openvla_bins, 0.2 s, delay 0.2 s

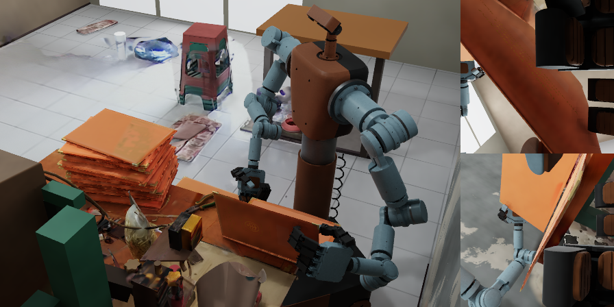R 90 155 1929, 35 7 -94, -24 -96 -16, 49, tips -75 -71 110, -82 -128 117, -61 -143 115, -14 -82 62, 5 -92 53. L 220 225 1474, -34 -46 82, -94 15 -31, 44, tips -74 76 106, -78 130 113, -55 140 112, -12 82 61, 8 92 53. Camera 1221, 0 -83 -56

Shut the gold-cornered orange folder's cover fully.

128 128 128 128 128 128 93 128 128 128 128 128 128 128 128 128 128 128 128 128 128 128 145 115 159 92 120 145 73 128 128 128 128 128 128 128 128 128 128 128 128 128 128 128
